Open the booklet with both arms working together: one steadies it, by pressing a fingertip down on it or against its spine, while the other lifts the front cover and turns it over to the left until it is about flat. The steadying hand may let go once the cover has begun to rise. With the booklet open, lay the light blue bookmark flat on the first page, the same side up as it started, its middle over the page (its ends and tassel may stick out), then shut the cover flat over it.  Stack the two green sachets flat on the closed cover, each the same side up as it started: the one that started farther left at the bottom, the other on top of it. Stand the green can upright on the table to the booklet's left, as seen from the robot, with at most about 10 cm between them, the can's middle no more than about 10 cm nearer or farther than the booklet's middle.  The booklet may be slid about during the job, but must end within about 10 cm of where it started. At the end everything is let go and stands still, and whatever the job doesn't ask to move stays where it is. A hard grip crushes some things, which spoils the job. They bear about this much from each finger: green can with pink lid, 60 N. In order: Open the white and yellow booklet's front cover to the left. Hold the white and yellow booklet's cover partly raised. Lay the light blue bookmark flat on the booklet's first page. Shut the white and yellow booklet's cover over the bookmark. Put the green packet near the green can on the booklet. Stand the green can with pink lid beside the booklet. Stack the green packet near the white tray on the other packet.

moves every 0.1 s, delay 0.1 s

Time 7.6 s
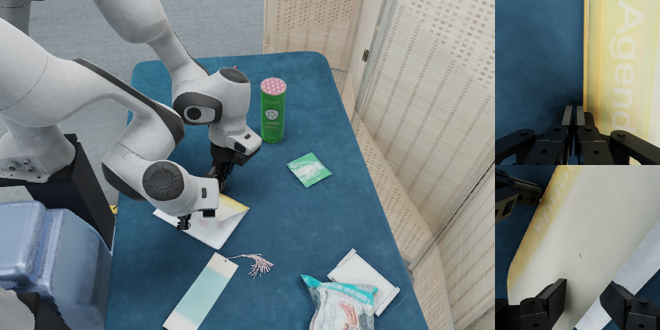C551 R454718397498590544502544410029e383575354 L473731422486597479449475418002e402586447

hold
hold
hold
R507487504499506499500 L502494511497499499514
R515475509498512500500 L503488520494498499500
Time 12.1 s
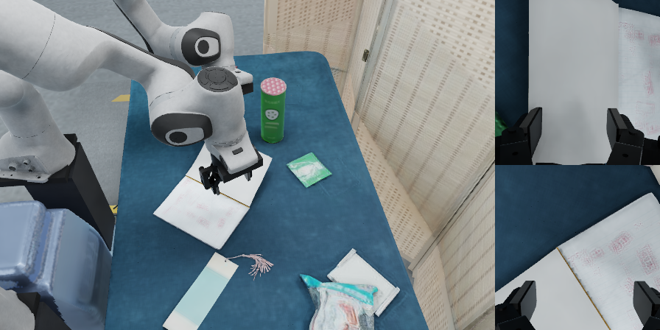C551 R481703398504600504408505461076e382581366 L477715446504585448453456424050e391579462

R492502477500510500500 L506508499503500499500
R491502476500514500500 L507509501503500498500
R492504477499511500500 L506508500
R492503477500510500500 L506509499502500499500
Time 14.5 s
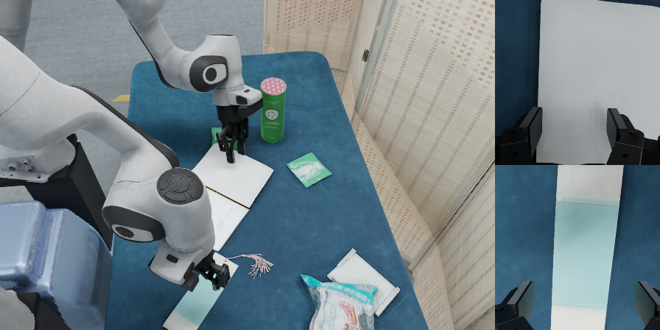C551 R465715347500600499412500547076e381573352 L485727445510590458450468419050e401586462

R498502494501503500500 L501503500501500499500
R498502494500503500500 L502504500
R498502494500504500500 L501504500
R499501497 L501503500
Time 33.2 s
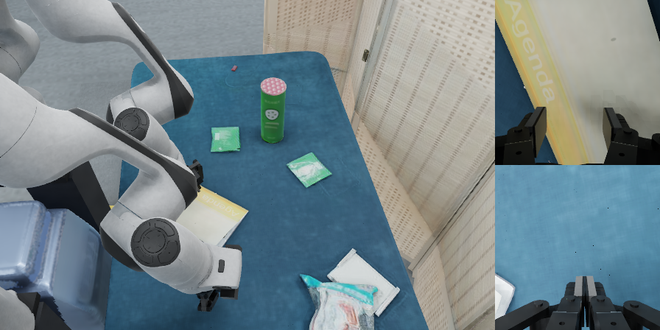C551 R476712345522595521491524403001e386571336 L455720411520596519418527450044e381573440

R502504522498499497499 L504500533498518504493
R501503523498499497499 L505500532499517504500
R501503526498500497499 L504500527498517504494
R502503529498500497499 L503501525498518503500
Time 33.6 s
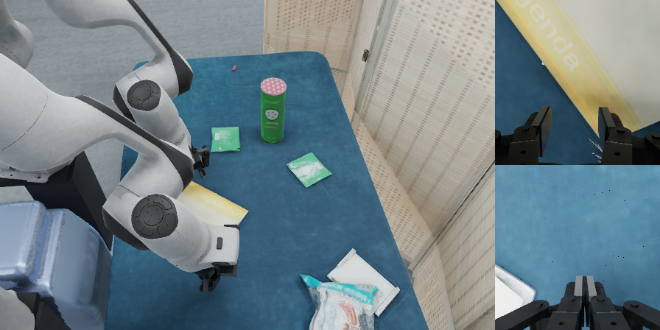C551 R477713354526595518493521402001e388573341 L457720424519597512406521473036e381573446

R501503531498499497499 L503500525498518504494
R501503530498499497499 L504500525498518504500
R501503529498500497499 L504500524498518504492
R501503530498500497499 L504500524498518503500
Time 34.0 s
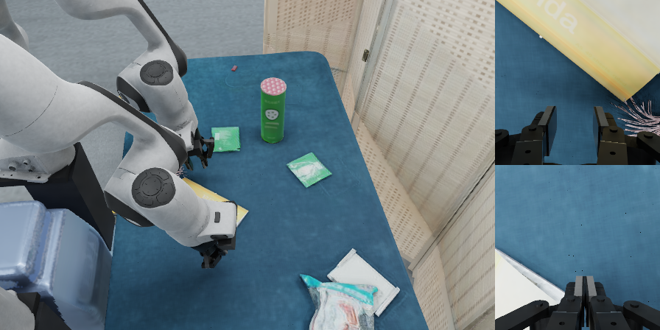C551 R478714367529594516495518402001e388575347 L459720435516599506401516499028e381572450

R501503530497500497499 L504501524498518504493
R501503529497499497499 L506501524498518504500
R501503529498499497499 L506502525499517504494
R502503528498500497499 L506501524499517504500
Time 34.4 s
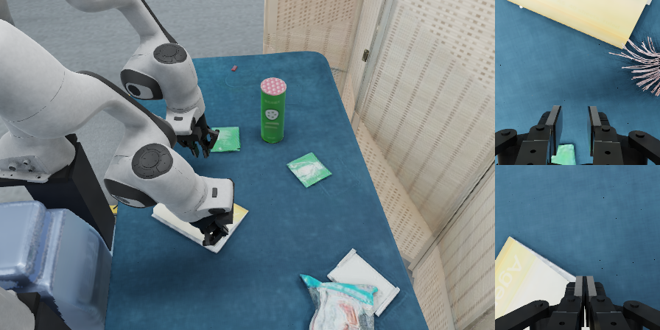C551 R478716380533594513497515401001e388577354 L461720445511599501404511524020e381573456

R502502529498500497499 L506501524498518504494
R500502530497499497499 L507501525498518504500
R501503529497499497499 L506501526498518504492
R502503528497500497499 L506501524499518504500
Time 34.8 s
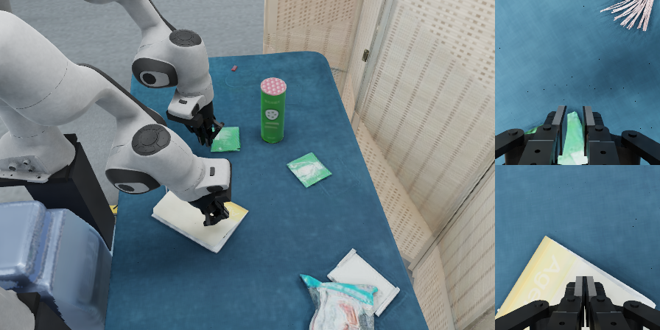C551 R478717391536593511499512401001e387580362 L463720455506600497412507546013e383574461

R502502529498500497499 L506500524498518504494
R501502530498499497499 L506501525498517504500
R501502529498499498499 L507502525498517504494
R501502529497500498499 L508502524499518504500
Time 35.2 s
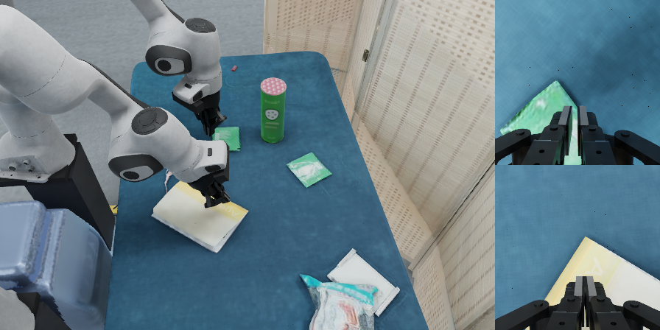C551 R478718405540591509501509400001e381586374 L466720466499600494429503570005e385576467

R501502532497500497499 L508501521499518504500
R501501534498500497499 L507501520499517504500
R501501520 L504501511499510503500
R502500519498500499499 L504502510500510503500
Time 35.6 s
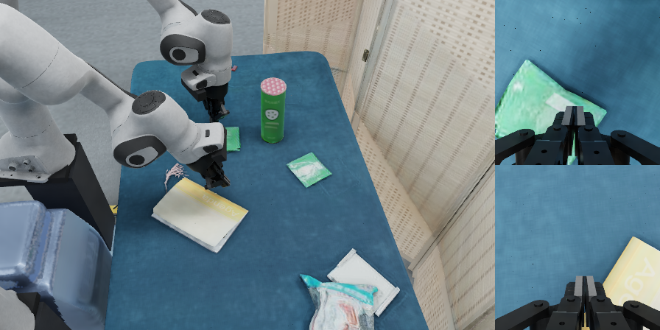C551 R478720418543590506501506400001e375592383 L468720474492599494446501584003e387579472

R501499525498499498499 L505502511500514503498
R499501527 L505502512500510502498
R498503526498500498499 L505502513499510502498
R503500523498500498499 L504502513499515503498
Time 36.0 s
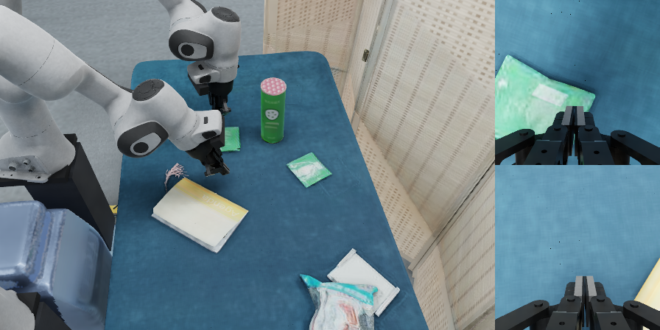C551 R478721426545589505503504400001e370598389 L469721478488599495461501592003e389581475

R502498525 L505501512499511503498
R498501525499500498499 L506502512500509503490
R502500518498500498499 L504503510500511502498
R501498525498500498499 L505502511500510502498
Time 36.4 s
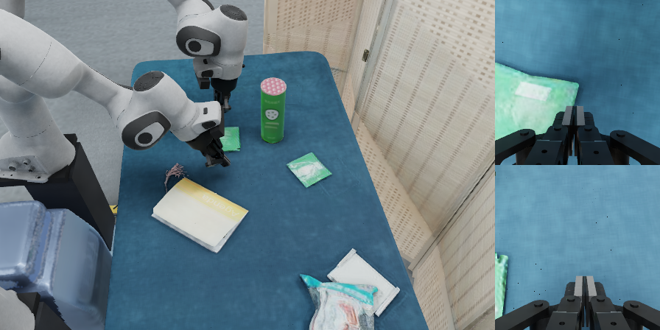C551 R478721437548588503504502400001e367603393 L471721482484599496478500598002e391583478

R499499516 L504501508500506502499
R501499509 L502502506500505502499
R501499509499500499499 L502501505500506501499
R501498513 L503501506500505501499
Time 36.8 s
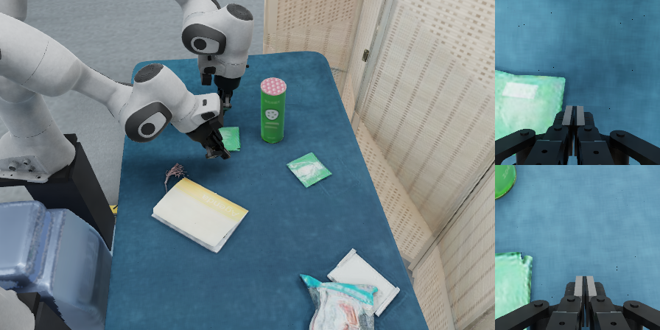C551 R478722443548588503504501400001e365607396 L473721485482598497487501599002e392585479

R500499510 L501502506500504501499
R501498506499500499499 L502502505500504501499
R501497506 L502502504500503501499
R500498508 L502501505500503501499
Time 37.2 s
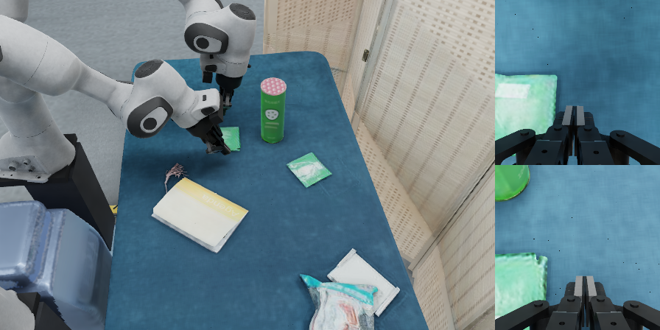C551 R478722446549587502504500400001e364609397 L473722486480598498492501600002e393586480

R500499508 L502501504500503501499
R501498505 L501502503
R501497501 L500502502
R501497500
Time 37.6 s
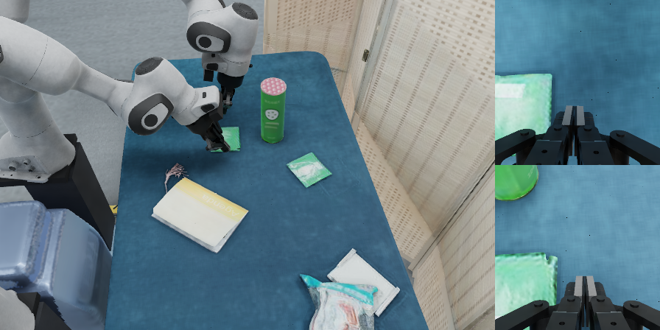C551 R477722449549587502504500400001e364611398 L474722487479598498495501600002e393587481

R501498500
R500498500
R500498500
R500498500
hold
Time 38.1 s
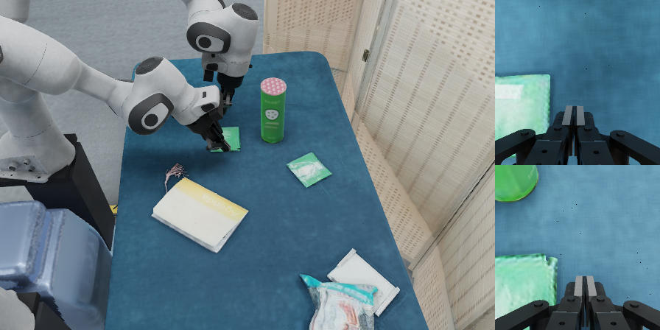C551 R478722448550587501504500400001e364611398 L473722488479598498495501600002e394587481

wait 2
R500510503500500504499 L501511497
R499521506499500509499 L501521494
R502522507500500508499 L501523493500501500499
R505515505500500504499 L501515496
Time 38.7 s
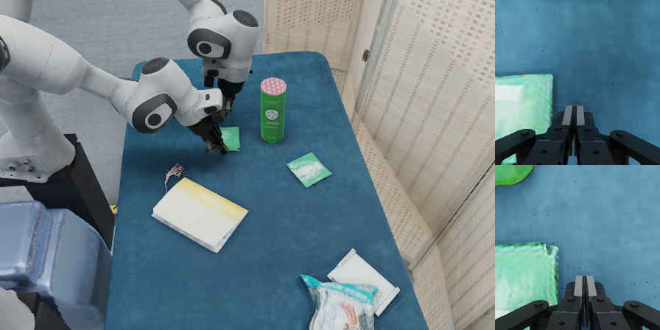C551 R477727450542591501503499400001e367612398 L473729485479598498496501600002e396589482

R500510504 L501505499
R497508505 L500504498
R501504504 L500505497
R502504503 L500504498
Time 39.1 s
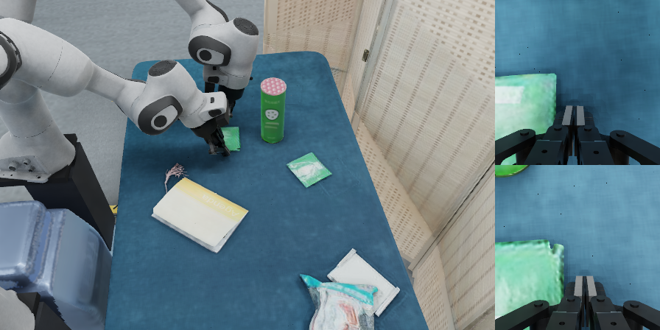C551 R477730451541591500503499400001e370614399 L474731485479598498496501600002e398591482

R501504505 L500502496
R500504507 L500501494
R500502508 L500500492
R501501509 L500500491
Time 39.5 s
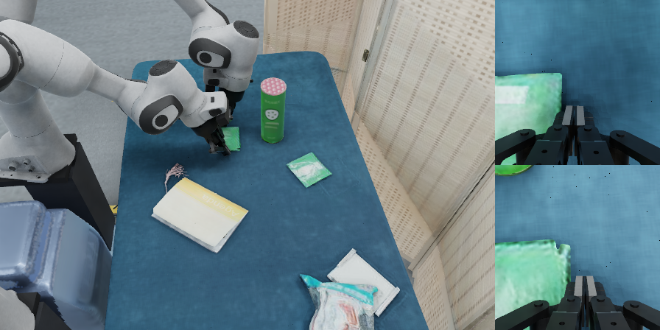C551 R477731453541591501504499400001e370615399 L474731483479598499496500600002e398591482

R501493506 L500492493
R501484504 L499483495
R500477504 L499476495
R498476503 L497476494
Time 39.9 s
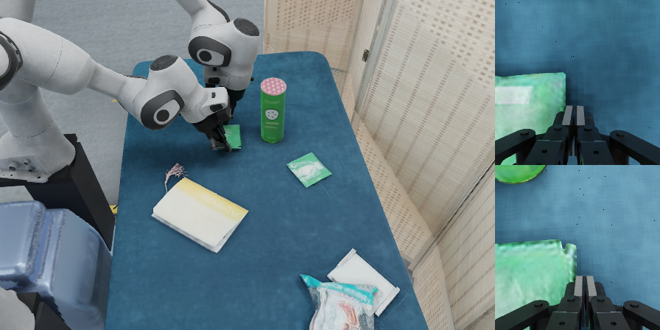C551 R478726454541591500503499400001e370614399 L474726483479598500496499600002e397589480

R498488503 L498488494
R498497503 L498497494
R499502504 L498502495
R500501504 L499501495
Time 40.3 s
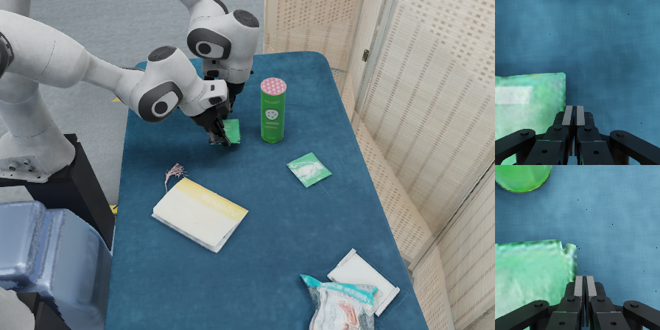C551 R477723454541591500503498400001e369611397 L474723482479598499496500600002e395587479

R500500505 L500500495
R500500505 L500500496
R500500505 L500499496
R500500505 L500499496
R500500505 L500500496
R500500505 L499500496
R500499505 L499500496
R500499505 L499500496
R500499505 L500500496
R497498490 L496498481
R493496476 L493497467
R493496477 L493496468
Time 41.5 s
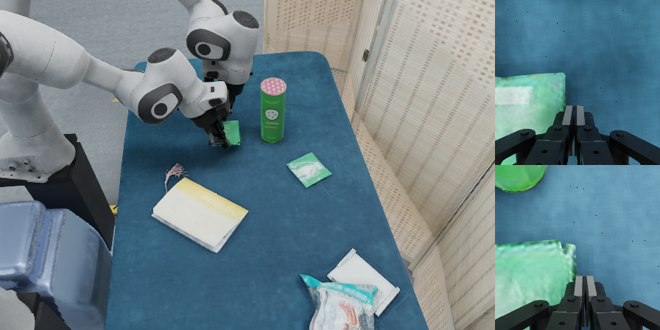C551 R477723448541591499503498400001e368609396 L473723477479598499496501600002e395586478

R491495480 L494497471
R491496479501501500499 L495499470499501500499
R489497469 L493499461
R489496468501502500499 L493497460500503500499
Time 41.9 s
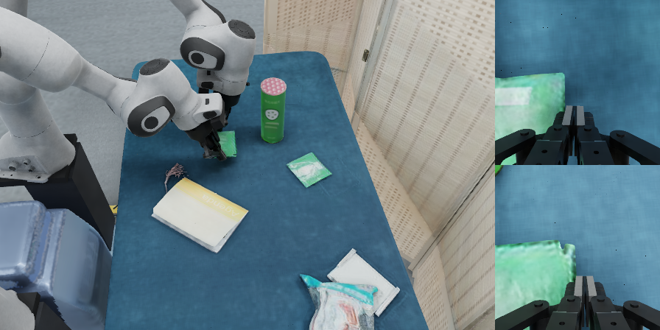C551 R474722438540591499501498400001e367602393 L471722467479598499497501600002e394584474

R489497472502504499499 L494498464500505499499
R488498472501505499499 L494501463499505500499
R488498471501504499499 L494501462500505500499
R488497471501504500499 L495500462500505500499
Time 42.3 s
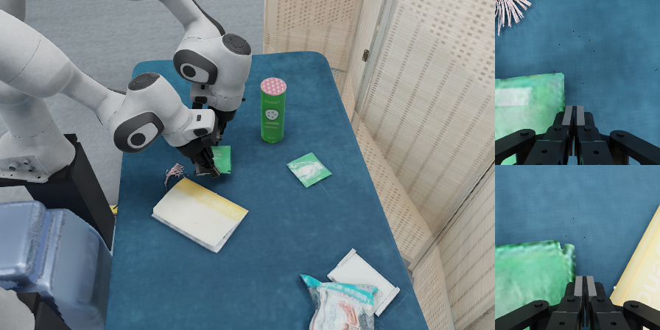C551 R470722424541591496495498400001e365596388 L468722453479598500504501600002e394582469

R489496471502505500499 L495499463500505500499
R489497472502505499499 L494500463500504500499
R489497472501504499499 L494500464500504500499
R489498472501504499499 L494500463500505500499
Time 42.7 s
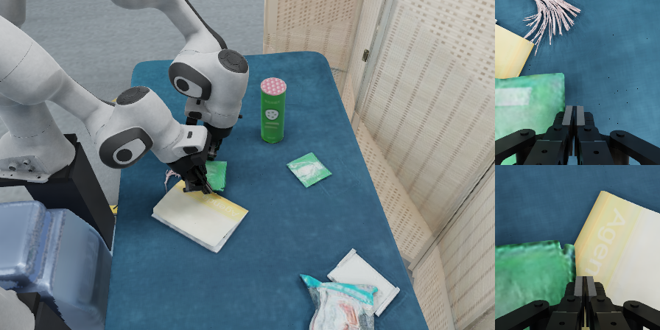C551 R465722408540591493487498401001e364591383 L466721437479598502512500599002e395582464

R489497472501505500499 L495500463499505499499
R489497472502504500499 L494500463499505500499
R490497472501504500499 L494501463500505500499
R492502475501504499499 L495506466500504500499
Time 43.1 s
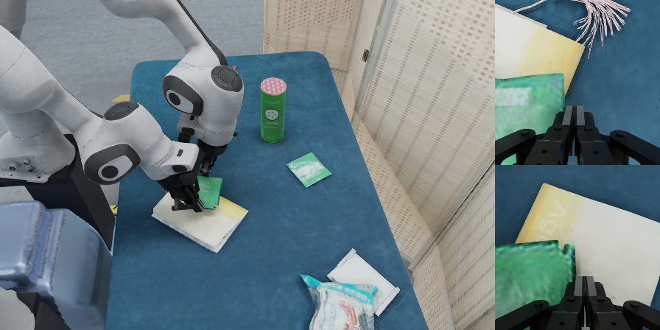C551 R460722394539592490480498402001e363587380 L463721423480598504520501598002e397582460

R493508480501503499499 L496511471500503500499
R496512493 L498515484
R500513502 L501516493
R502509508 L502511499
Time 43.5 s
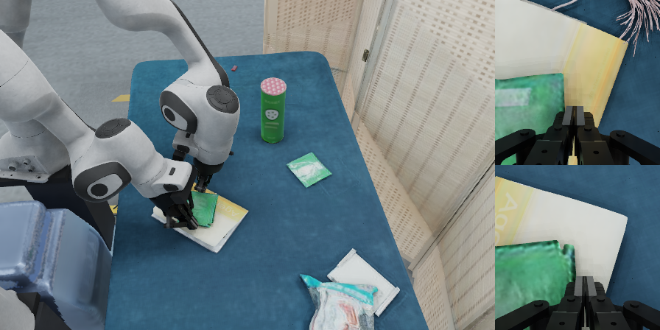C551 R458726387539591489476498403001e366586379 L462726416479598504523500597002e400584458

R502506506 L501508497
R501502501 L501503499
R500500498 L502501503
R499497495 L503499507
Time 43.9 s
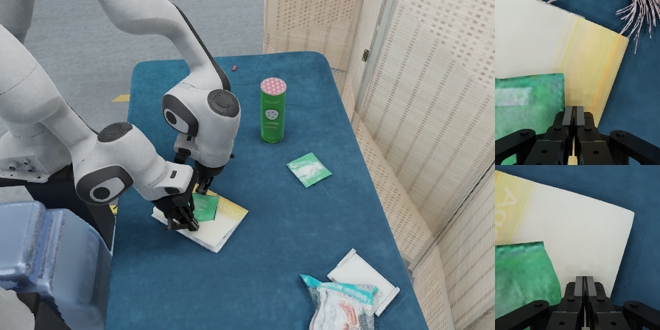C551 R458728387540591490477499403001e368587379 L462728416480598504523501597002e401586458

R497495492 L503496510
R497487488 L504488513
R497481487 L503480514
R496486492 L501484510
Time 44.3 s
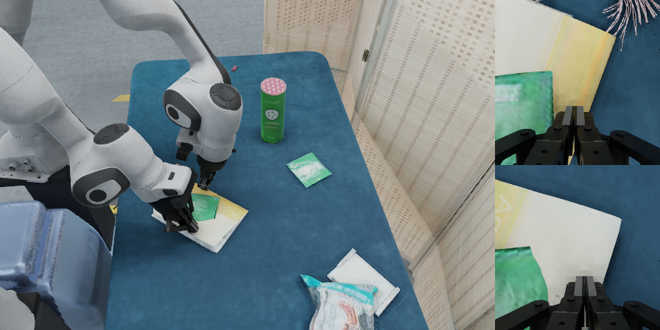C551 R458723384540591490477500403001e367585377 L464724420480598504522501597002e400584459

R496496496 L499494505
R500502497 L499503501
R500502497 L501502501
R500501498 L502500502
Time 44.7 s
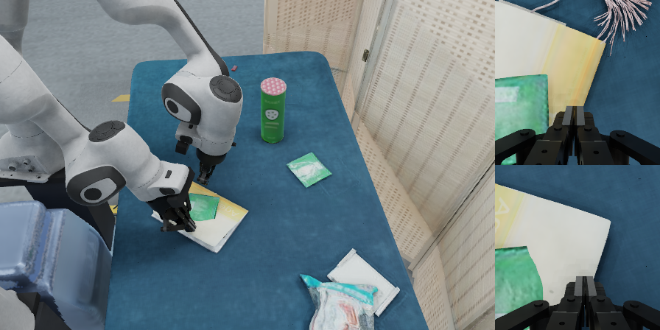C551 R457722383539591490477500403001e365583374 L463723421479598504523501597002e398583459

L501500503
L500500502
hold
hold
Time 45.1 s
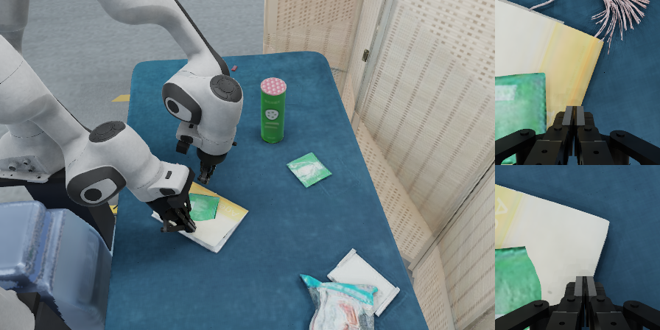C551 R457722383539591490477499403001e365583375 L464723421480598504523501597002e396582459

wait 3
L506488511500498499499
L512476521500496498499
L517462530500495498514
L517459528499494498500
L520459523499495499518
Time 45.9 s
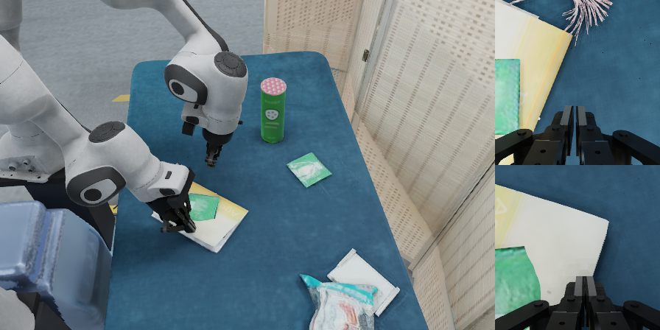C551 R457722383539591490477499403001e365583375 L470710432483598503515499599013e390578459

L521458523499496499510
L523458521499497499526
L523457520499497499520
L522458520500496499538
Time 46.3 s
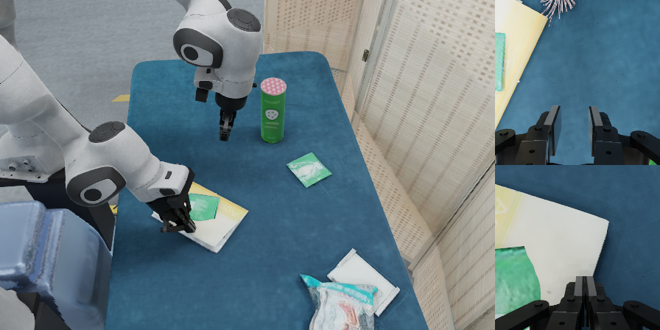C551 R457722383539591490477499403001e365583375 L480692441485599502509499600031e385575459

L523458520500496499530
L525461523499496499540
L526465526499496499533
L527479527499494498529
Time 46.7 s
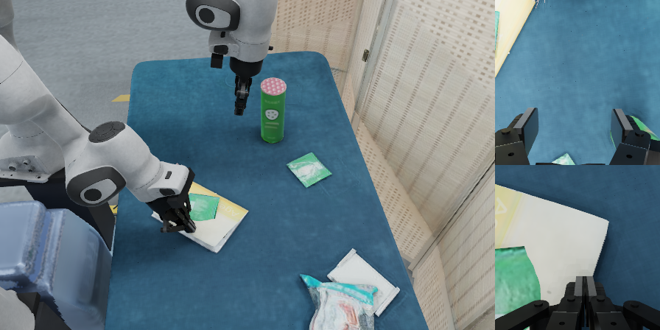C551 R457722383539591490477499403001e365583375 L490675451488599502503499600065e385575460

L526490525499491497520
L521498519500491497512
L522501520500491496500
L521503520500491496500
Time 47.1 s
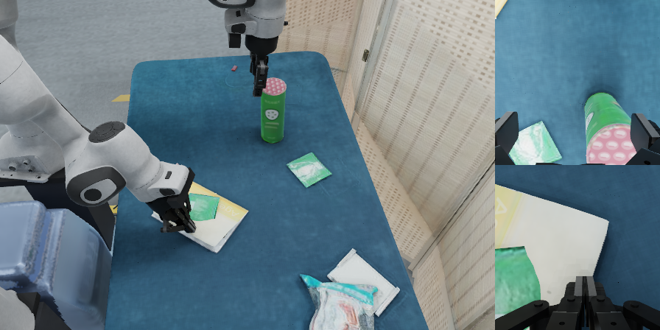C551 R457722383539591490477499403001e365583375 L499672460492600500489499599085e389578464

L521506521500492496500
L516505516500494497500
L513503510500495498500
L510503508500495498500
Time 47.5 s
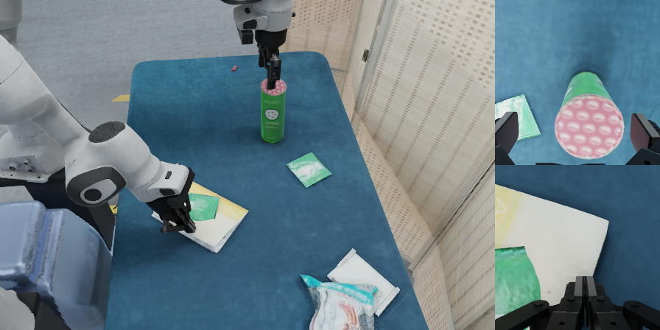C551 R457722383539591490477499403001e365583375 L506674467497600500479500598085e392580467

L510504509500496498500
L508504508500497499500
L507502505500498499500
L507502505499498499500
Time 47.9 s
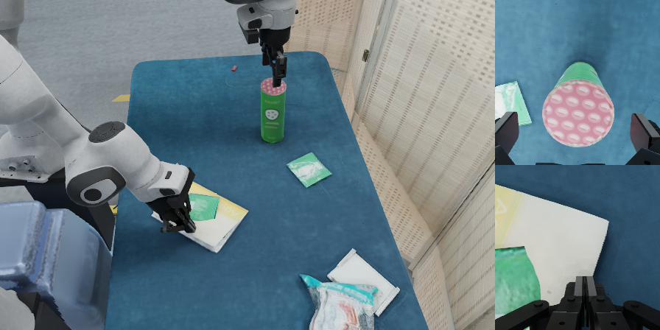C551 R457722383539591490477499403001e365583375 L509675471499600500474500597085e393582468

L506502505499498499500
L506503506499498499500
L506502504
L504501501
